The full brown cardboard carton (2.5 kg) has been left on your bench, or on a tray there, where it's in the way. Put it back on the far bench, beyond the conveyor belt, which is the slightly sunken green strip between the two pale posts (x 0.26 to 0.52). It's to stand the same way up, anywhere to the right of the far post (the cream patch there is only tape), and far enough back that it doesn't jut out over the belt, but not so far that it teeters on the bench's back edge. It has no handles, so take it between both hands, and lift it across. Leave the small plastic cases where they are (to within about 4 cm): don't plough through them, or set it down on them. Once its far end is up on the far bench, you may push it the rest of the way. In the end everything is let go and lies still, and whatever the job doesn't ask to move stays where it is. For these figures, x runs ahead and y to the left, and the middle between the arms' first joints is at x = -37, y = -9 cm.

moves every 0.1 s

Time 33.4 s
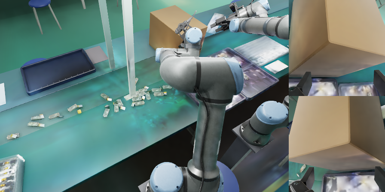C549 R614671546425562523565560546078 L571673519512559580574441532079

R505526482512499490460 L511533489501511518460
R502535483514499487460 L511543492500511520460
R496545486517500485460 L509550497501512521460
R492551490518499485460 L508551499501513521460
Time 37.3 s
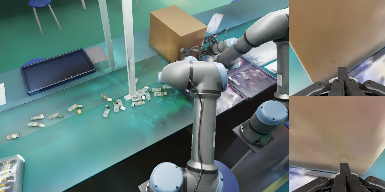C549 R602724549454570555577500564000 L571725529503561579600500496000

R498498503 L498497503
R499498503 L497496504
R499497503 L497496504
R498497503 L498496504
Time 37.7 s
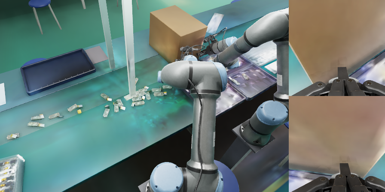C549 R601723550454570555577500564000 L571724530503561579600500496000

R498496504 L498496503
R498496504 L497495504
R498496505 L496495505
R497494506 L496493506
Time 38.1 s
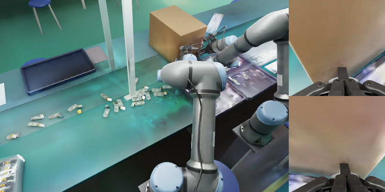C549 R601722552454570555577500564000 L570723532503562579600500495000

R496494506 L495492507
R496494506 L495493507
R495495507 L494493508
R496497507 L494495508
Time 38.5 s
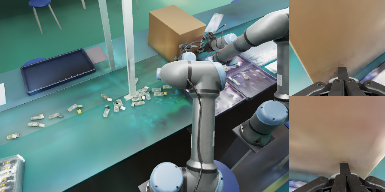C549 R599720554454570555577500564000 L569721534504562579600500495000

R496499507 L494497508
R496501506 L495499507
R496502506 L494499507
R496502506500501500500 L494500507
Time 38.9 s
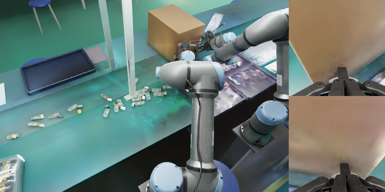C549 R598719556454569556577500564000 L567721537504561579600500495000

R496502507 L494500507
R496502507 L494500507
R500500500 L500500500
R500500500 L500500500
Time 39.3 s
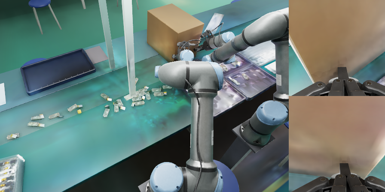C549 R597719558455569556578500563000 L566721538503562579600500495000

R503500495 L502503494
R502501496 L500499498
R502500496 L500497500
L500497500
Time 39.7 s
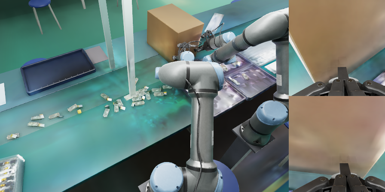C549 R597719557455569556578500563000 L567722537503562579600500496000

L500497500
L500497500
L500497500
hold
hold
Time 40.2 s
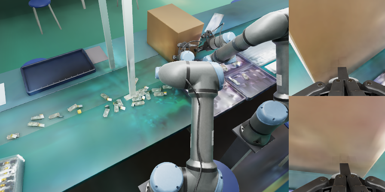C549 R598719557455569556578500563000 L567721537503561579600500496000

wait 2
R502504499 L500503498
R503508498 L500506497
R505517500 L499514497
R505524502500499500500 L497520498499499500500
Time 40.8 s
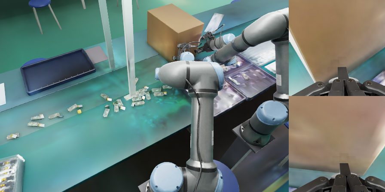C549 R599723557455569556577500563000 L567723536503561579600500496000

R506528504 L496525498
R505526504500498500500 L494524499
R503519503 L496518499
R502512501 L497513499500499500500
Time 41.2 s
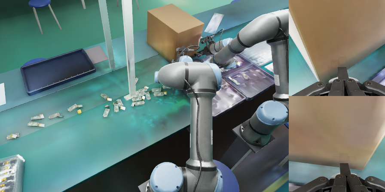C549 R600731558454569555576500565000 L565730536503561579600500497000

R500505501 L499507500
R500502502 L498505501
R499500503 L499502502
R499500503 L499501503
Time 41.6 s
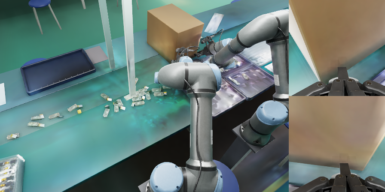C549 R600731558454569555576500565000 L565730536502561579600500497000

R499499503 L498500503
R499499503 L498500503
R498498503 L497501503
R498497503 L498500504
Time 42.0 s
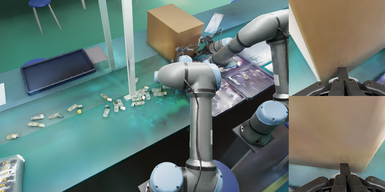C549 R599730559454569555576500565000 L564730537502561579600500497000

R498497503 L498500504
R498497504 L498500503
R498497504 L497499504
R498496504 L496499504
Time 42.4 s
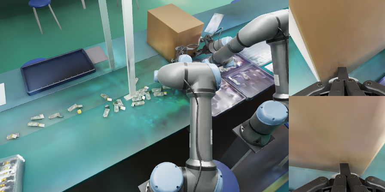C549 R599729560454569555576500565000 L564729538502561579600500497000

R498496504 L496498505
R498496504 L496498505
R498497504 L496498505
R498497504 L495499505
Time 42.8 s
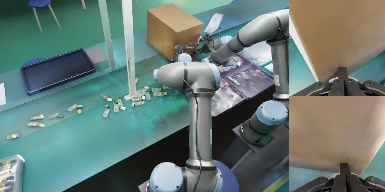C549 R598728562454569555576500565000 L563728539502561579600500497000

R497498504 L496500505500501500500
R497498504 L496501505
R497499504 L496502505
R498500504 L496502504
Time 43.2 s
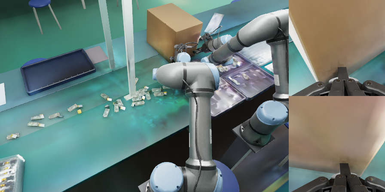C549 R597727563454569555576499565000 L562727541503561579600500496000

R498501504 L496503504
R498501504 L496503504
R497501504499501500500 L496503504
R497501504 L495503504
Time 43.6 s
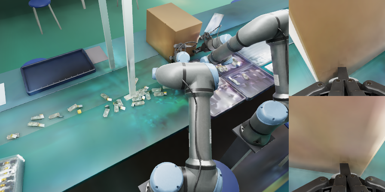C549 R597727564454569555577500564000 L562727542503561579600500496000

R497501503 L496503504
R498501503 L496503505
R498502503 L496503504
R500500500 L500500500
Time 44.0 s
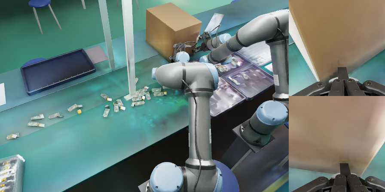C549 R596727565454569555577500564000 L561727543503561579600500496000

R500500500 L500500500
L501502495
hold
hold
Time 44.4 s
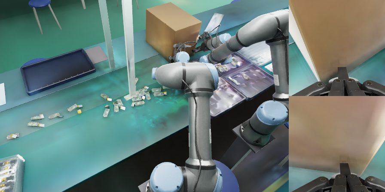C549 R596727565454570555577500564000 L561727542503561579600500496000

hold
R499499501 L499499501
R499499502 L499498502
R498497503 L498497504
R498496504 L497496505
R497496505 L497495505
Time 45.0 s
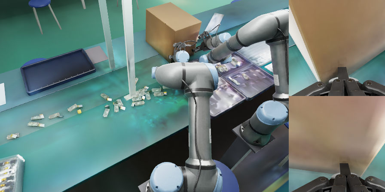C549 R596726566454570555577500564000 L561726543503561579600500496000

R496494506 L497496505
R496493506 L496495506
R496493506 L495495507
R495493507 L495495507
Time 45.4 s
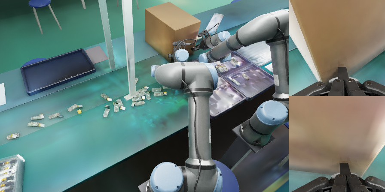C549 R595725568454570555577500564000 L560724545503561579600500496000

R495493507 L495496507
R496494507 L495498507
R496495506 L495499507
R496495506 L495499507
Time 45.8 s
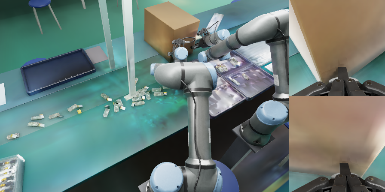C549 R593723571454570555577500564000 L559722547503561579600500496000

R500500500 L500500500
R500500500 L500500500
R501502499 L501505494
L500501499
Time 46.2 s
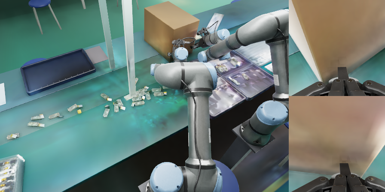C549 R593722571454569555577500564000 L559722547503561579600500496000

L500500500
hold
L499500501
R500500500 L499500502
R499500501 L498500504
R499500502 L497501505
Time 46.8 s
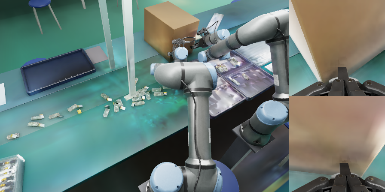C549 R593722571454570555577500564000 L559722547503561579600500496000

R498499503 L497502504
R498499503 L497503503
R498499503 L497503504
R497499504 L497503505
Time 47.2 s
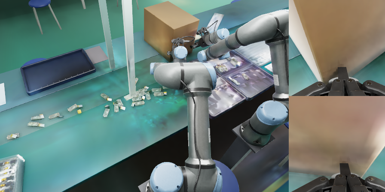C549 R593722572454570555577500564000 L558721549503561579600500496000

R497499505 L496502505
R496499505 L495502505
R496499505 L495502506
R496499505 L495502506
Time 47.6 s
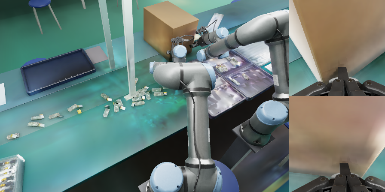C549 R592722574454570555577500564000 L557721551503561579600500496000

R496499506 L494502506
R500500500 L500500500
R500500500 L500500500
R503501494 L502503494
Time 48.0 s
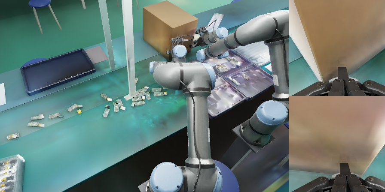C549 R591722574454570555577500564000 L557721551503562579600500496000

R502498498
R502500497
R500498500
R500498500
hold
R501498496 L499497493
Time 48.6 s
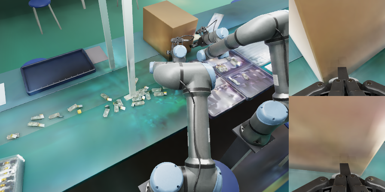C549 R592722574454570555577500564000 L557721550503561579600500496000

R503499493 L499495486
R503500489 L497488468
R503501488 L495483457
R499501487 L491473443
